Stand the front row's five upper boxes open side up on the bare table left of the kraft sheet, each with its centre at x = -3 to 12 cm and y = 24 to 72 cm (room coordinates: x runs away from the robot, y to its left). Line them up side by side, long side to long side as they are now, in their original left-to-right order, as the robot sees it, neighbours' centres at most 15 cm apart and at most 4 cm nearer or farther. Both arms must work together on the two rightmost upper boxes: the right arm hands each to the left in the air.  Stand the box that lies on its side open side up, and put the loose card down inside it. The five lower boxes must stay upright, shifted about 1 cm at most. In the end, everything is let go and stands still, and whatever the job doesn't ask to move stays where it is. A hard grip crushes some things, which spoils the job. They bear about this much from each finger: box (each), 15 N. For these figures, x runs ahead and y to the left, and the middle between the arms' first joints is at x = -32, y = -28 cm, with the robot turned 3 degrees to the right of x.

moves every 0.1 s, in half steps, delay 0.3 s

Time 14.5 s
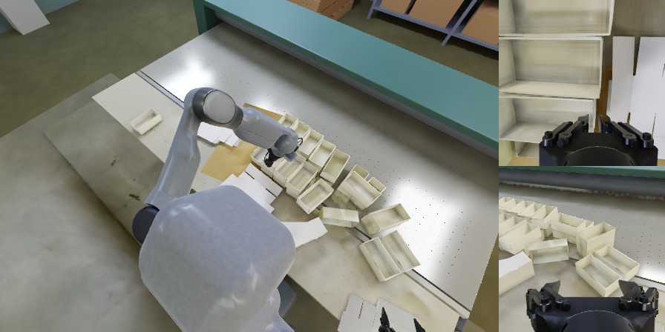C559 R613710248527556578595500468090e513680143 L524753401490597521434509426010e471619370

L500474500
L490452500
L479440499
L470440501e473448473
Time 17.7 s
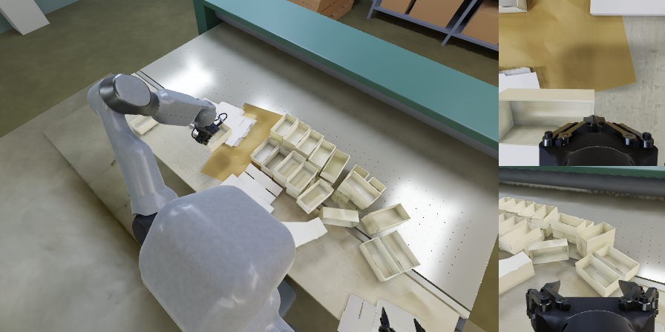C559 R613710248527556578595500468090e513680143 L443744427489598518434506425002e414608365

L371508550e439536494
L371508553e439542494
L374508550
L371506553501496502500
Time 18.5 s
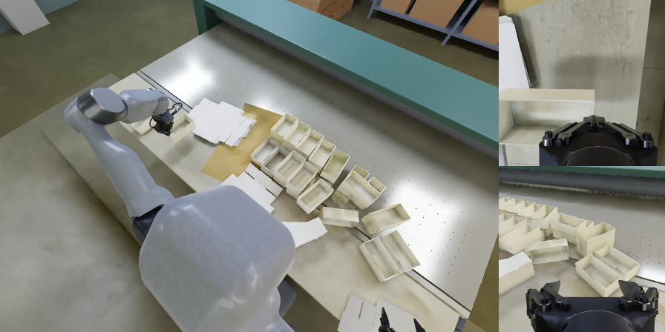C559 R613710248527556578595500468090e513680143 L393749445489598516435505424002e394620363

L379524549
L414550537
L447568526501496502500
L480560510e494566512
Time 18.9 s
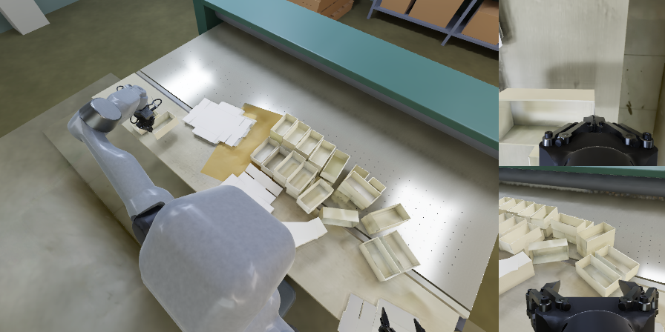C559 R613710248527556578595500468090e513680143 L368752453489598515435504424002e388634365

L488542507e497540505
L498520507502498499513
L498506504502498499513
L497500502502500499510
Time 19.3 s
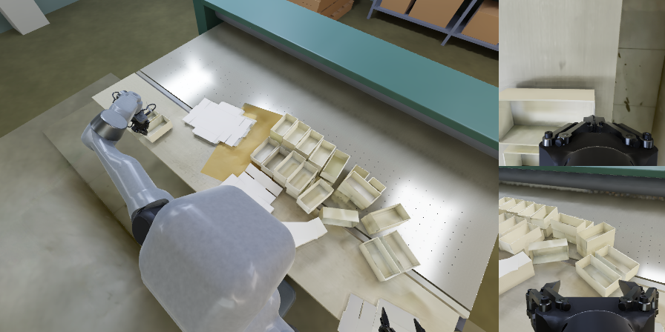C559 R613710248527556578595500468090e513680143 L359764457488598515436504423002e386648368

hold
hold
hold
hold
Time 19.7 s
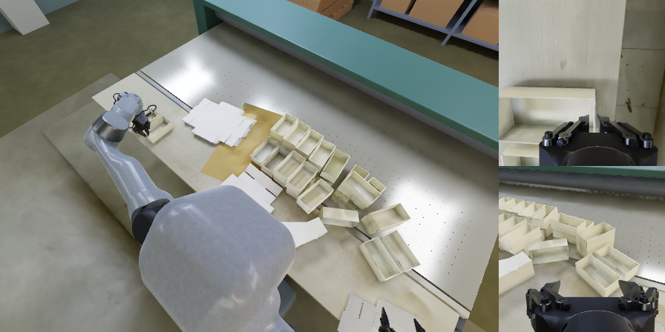C559 R613710248527556578595500468090e513680143 L359766458488598515437505423015e386650368

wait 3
L502478496
L505456493
L521428491502500499509
L526410485500500500509
L566428474499502498506
L598458459
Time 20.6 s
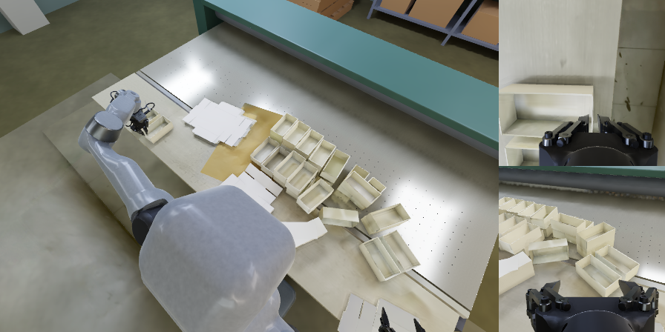C559 R613710248527556578595500468090e513680143 L358760456488598515437504423016e384647366

L624484444495504497500e502442473
L628490443495504497500e500456477
L632490448496504495500
L630486449496504495500
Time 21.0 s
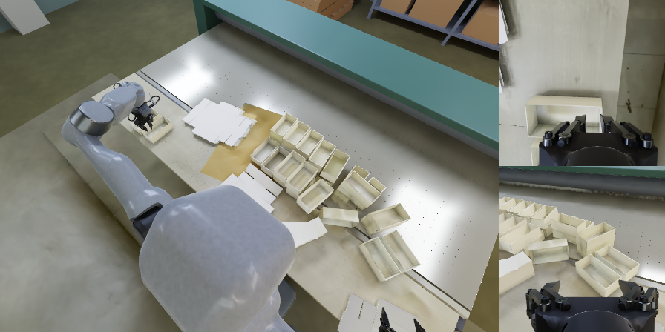C559 R613710248527556578595500468090e513680143 L372747451488598516437505422023e384631361

L630484449496504495500
L630486449496504495500
L630486449498504497500
L629486447498506497500
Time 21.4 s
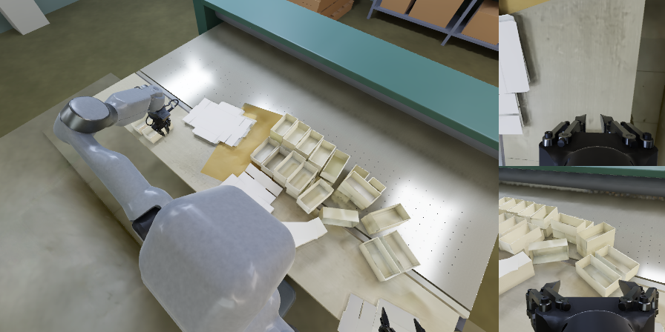C559 R613710248527556578595500468090e513680143 L397744441491599514437505423023e385624358

L629486447496506495500e509506511
L627486449496504498500e511512517
L630488449498504497500
L630486449496504495500
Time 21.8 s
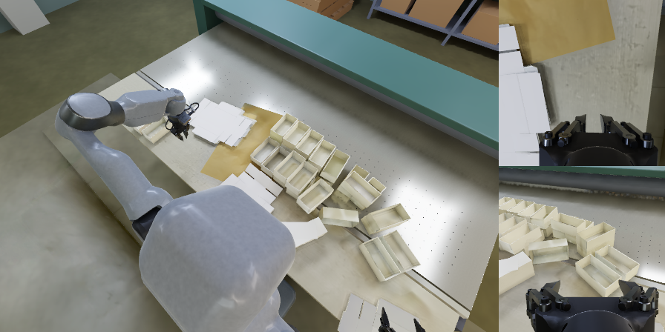C559 R613710248527556578595500468090e513680143 L422741432493599513436506424023e389620359

L626486450496504498500
L624486451498506497500
L625486448498506497500e556496532
L623486449e563496532
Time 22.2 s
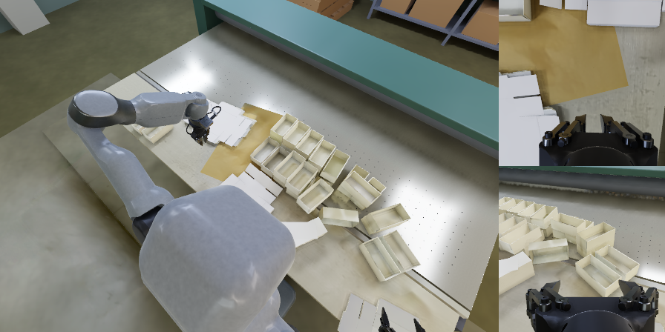C559 R613710248527556578595500468090e513680143 L448738423496599511435506424023e394621363

L625486448496504498500
L626486450496504498500
L624486454498504497500
L624486454
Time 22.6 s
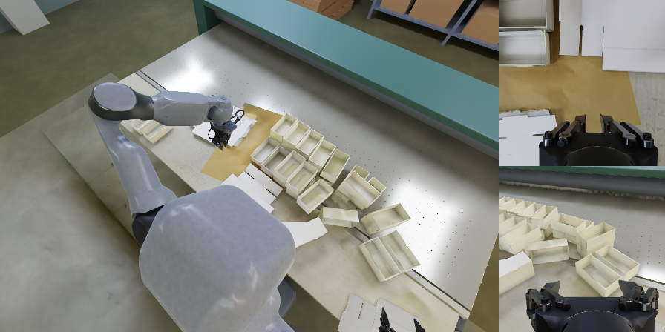C559 R613710248527556578595500468090e513680143 L473735413498600509434506425023e407619369

L623492452
L624494451500502497500
L622500448
L619506448499502498500
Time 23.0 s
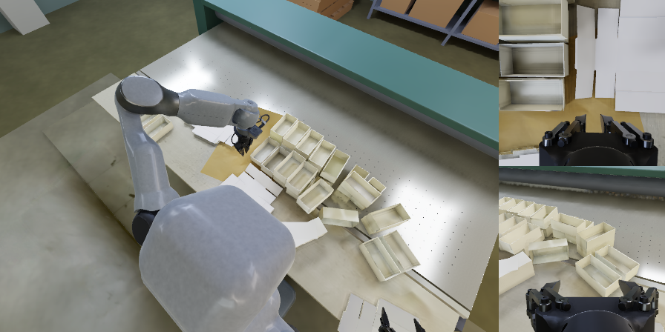C559 R613710248527556578595500468090e513680143 L498732403499600508433505426023e425616373

L612512448
L604514451e608494479
L579512461e590484473
L554508478
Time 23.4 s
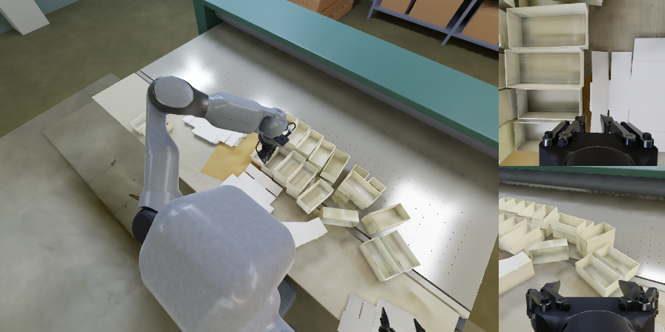C559 R613710248527556578595500468090e513680143 L522733392501600507432506426023e446616374

L522506493
L509504495
hold
hold
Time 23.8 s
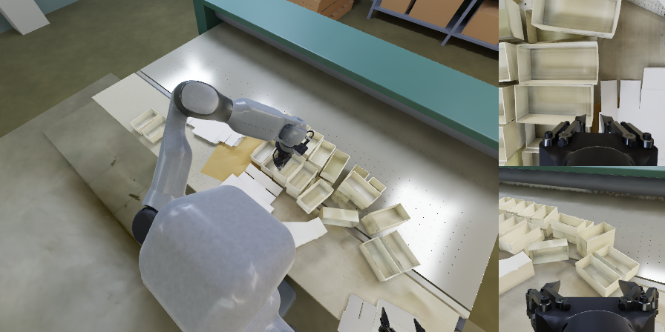C559 R613710248527556578595500468090e513680143 L537735385501600507432506427023e461615371

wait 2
L502522499498500497500
L503546500
L499566498496498498500e522522506
L502572499e531522501
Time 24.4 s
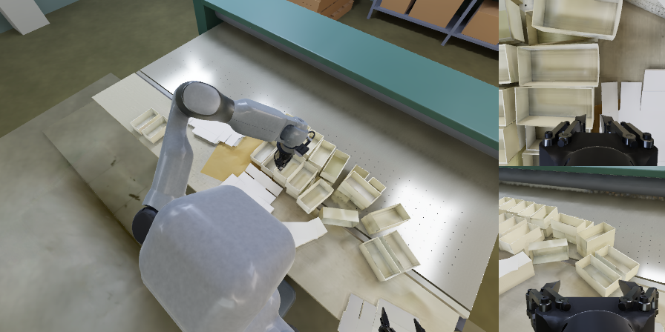C559 R613710248527556578595500468090e513680143 L538736385502600507432506427023e463616371

L497560505
L495546504
L498524501500500500481
L498510501500500500481e517488486
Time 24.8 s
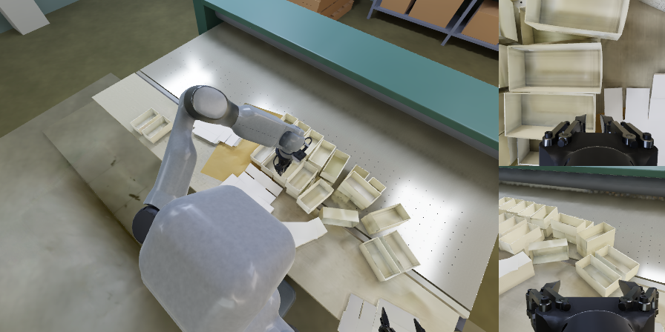C559 R613710248527556578595500468090e513680143 L539748385503600506433506426023e466620373

L498502501500502500489e516484485
L498498507
L498486504
L498472501
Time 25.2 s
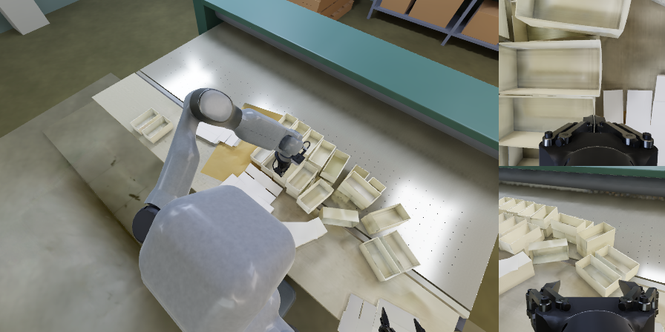C559 R613710248527556578595500468090e513680143 L539753385504600505433506426003e469622373

L488450501
L477438500
L470440501e470446475
L464450500e473448473
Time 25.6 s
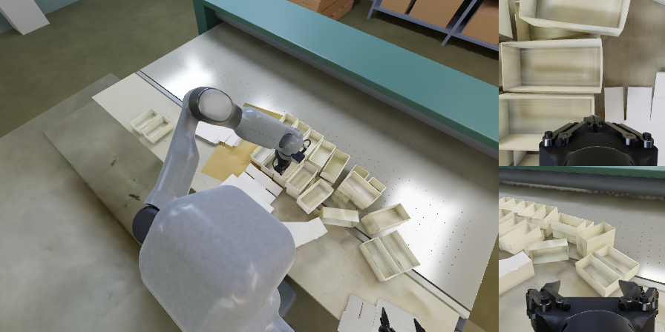C559 R613710248527556578595500468090e513680143 L538749386503600505433506426002e468619371

L476472501
L490492500
L495502497
L495502497
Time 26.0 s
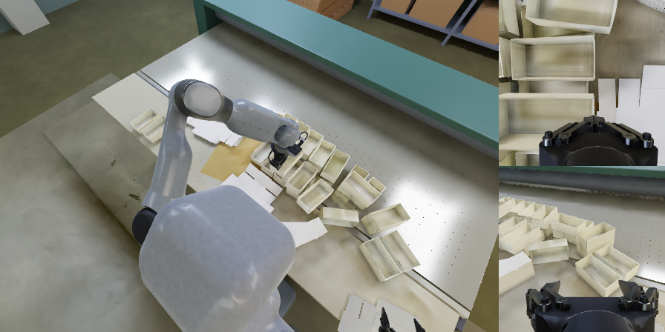C559 R613710248527556578595500468090e513680143 L533738386504600506433507426002e462610368

L496502498
hold
hold
hold
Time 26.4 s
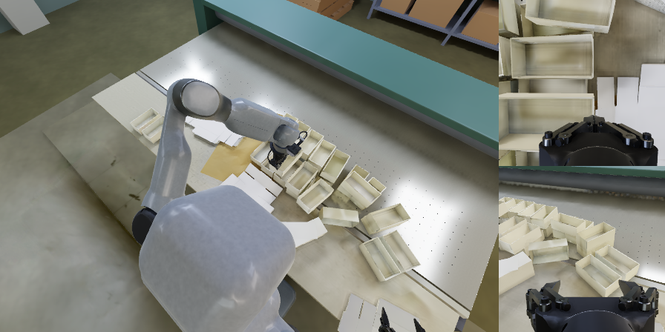C559 R613710248527556578595500468090e513680143 L532738386504600506433507426002e461609367

hold
L479502506
L458504515
Re498456491 L424506529498498501500
Re497440490 L403510535
R496508495 L386512539
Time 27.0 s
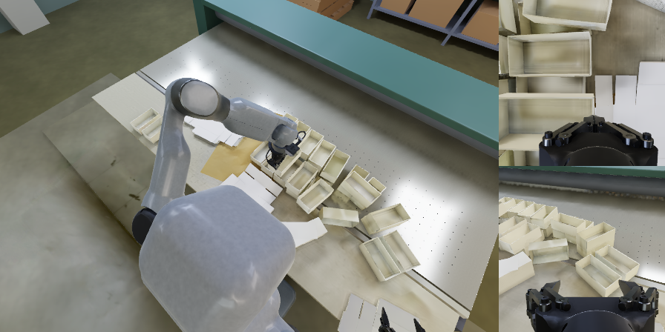C559 R613710248527556578595500468090e513679143 L529738387503600505432506427002e459609367

L380512538497498500500
Re501450494 L378512539
R502496503e501438494 L377512541
R491508517497494500460 L378512539
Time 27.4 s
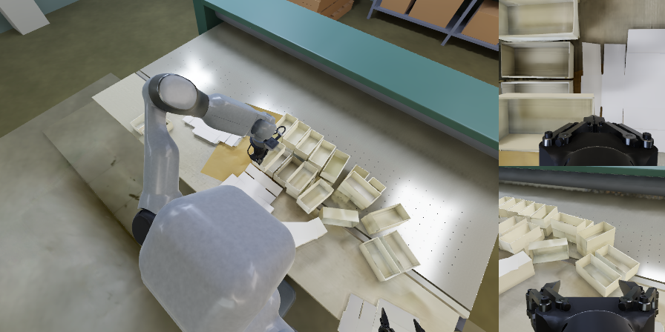C559 R612710247527557578595500468090e513673142 L510740395503600505433506426002e444608369

R482506539499488498460 L378512539497496500500
R470506575498478497460 L378512539e399524491
R461508596496472498463e581454500 L378512542e396530487
R449512616496466498475e606450506 L381512542
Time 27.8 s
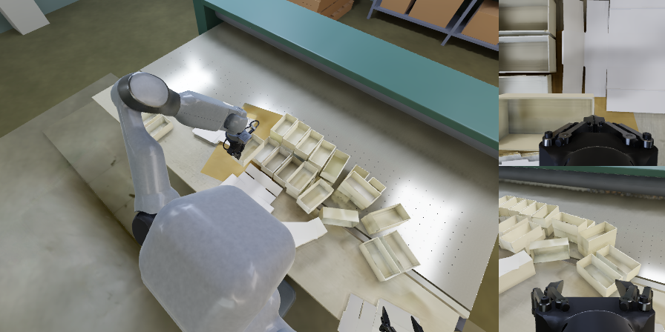C559 R612711249525557578595499470071e515667142 L485742403504600504433505426002e425609368

R444516623495464497487 L381510545
R442514627495462497500 L379510547499496498500
R440514628496462498500 L377512548e430532479
R440514628498462497500 L376512549e436534479
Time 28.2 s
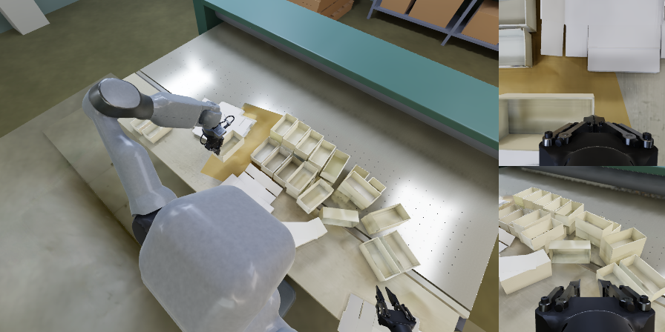C559 R605713268512560579599496488027e531663143 L460745412504600503433505426002e406613365

R440516628496462498500 L377510548500496500500
R439516626496462498500e649490589 L376508549
R439514629497462500500 L374510550498496501500
R437520628496462501500 L374512550e465534494
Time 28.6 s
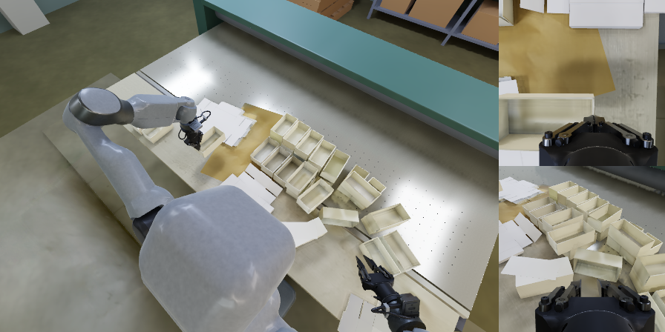C559 R595715291494563577599493514026e557663151 L435747420505600502434504425002e393618361

R436520629497462500500 L373510551e466540496
R433516629497462500500 L374510550
R430518628496462501500 L371508550500494500500
R431516630497462502500 L377522548
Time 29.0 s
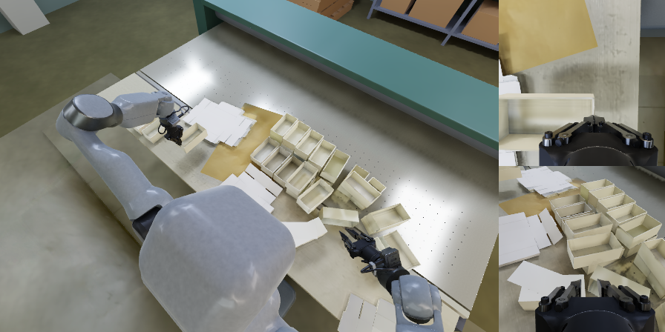C559 R585718315478568570592490538026e584663172 L411750429505600500434503425002e387624359

R431518630497462502500 L382534547
R429536624498468501500 L421556532e472592509
R423550616500472503500e524496654 L452568523e471598502
R420568593499480506500e510502627 L489558511
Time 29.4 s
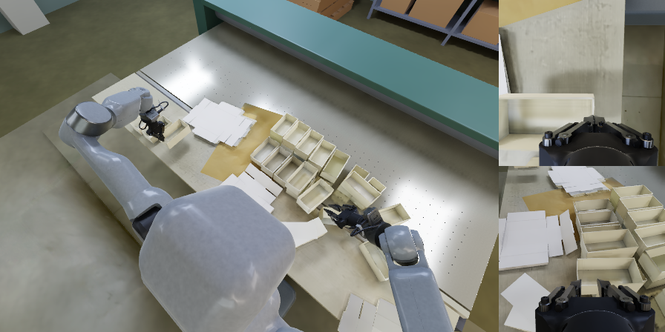C559 R575721339464572559579490560026e601664201 L387754438505600499435503424002e382634360

R432576579498488504500 L495538507
R441564551501494507500 L499516506500498500514
R450556534501498507500 L498508501500498500514
R468536515499500508500 L497502502500500500509
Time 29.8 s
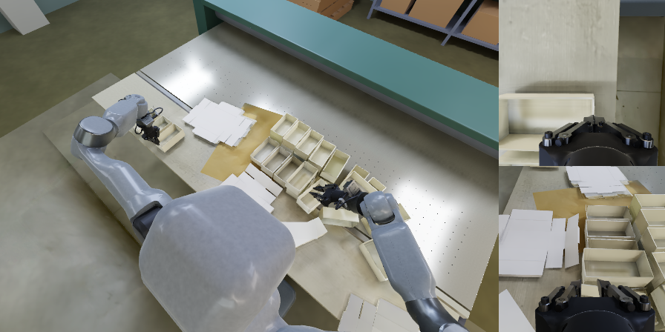C559 R565730359457574552568489572026e606664227 L379766441505600499435503424002e378649361

R477520506501498507500 L496500501
R484510502502500509500
R481510502502500509500
R481510502502500509500
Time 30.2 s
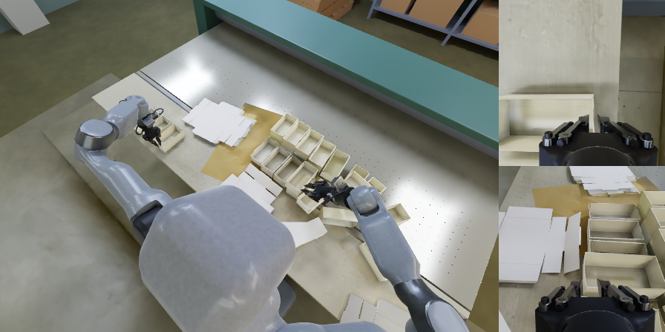C559 R560737365456575550567490574026e605666236 L379767441505600499435503424015e377653361

R482508504502500509500
R490506503
R494502502
R496500501
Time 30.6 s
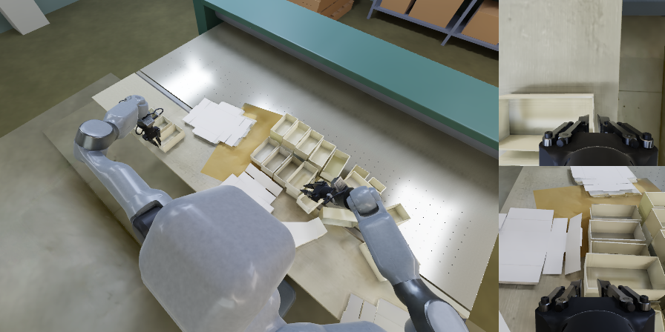C559 R559738365454574550567491574026e605667236 L378767441505600499436503424015e377653361

hold
hold
hold
hold
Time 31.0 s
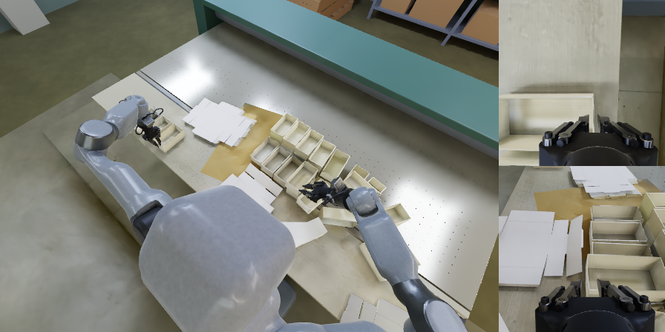C559 R558739365453573550567492574026e605668237 L378767441505600499436502424015e377652361

R491522507502502499500 L498480501
R484542515503502498500 L498458501
R466558519 L500424503
R463562527 L502408499500498500500
R470550526 L541420488501486494510
R475538520 L581442474500476490510
R487520513500500500479 L610466459496472485507e493458475
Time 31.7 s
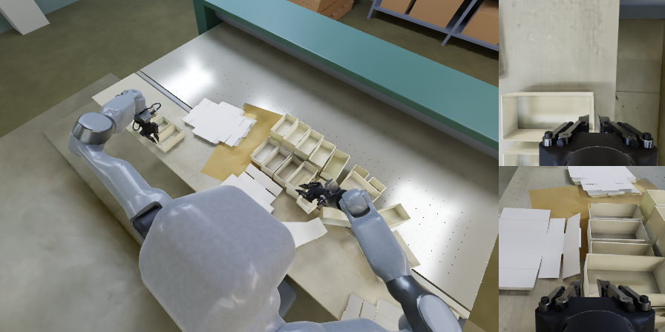C559 R555746369454572553568490573026e604672240 L378756441505600499436503423015e379643361

R494512505500500500479e500492510 L620476459495470484500e490472475
R500506500499500498487e502486506 L628480459495470484500
L625476458496468485500
R503480500 L627476461496468482500
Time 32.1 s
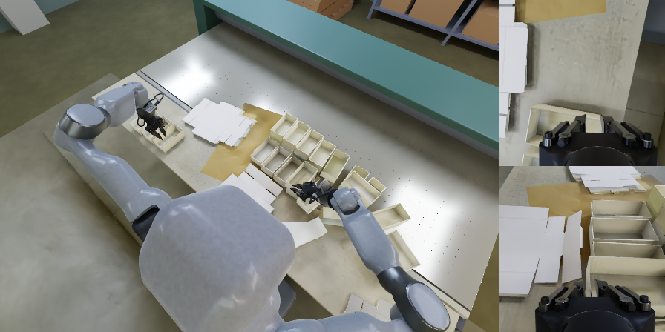C559 R551752373454572552568491573012e603675245 L395745437513599501453507412024e380631357

R500460500 L626476460496470482500
R472434509503502500500 L626476460498470484500
R445422518503504500500 L627474461498468484500
R402444534501506502500e491474547 L626476460496468482500
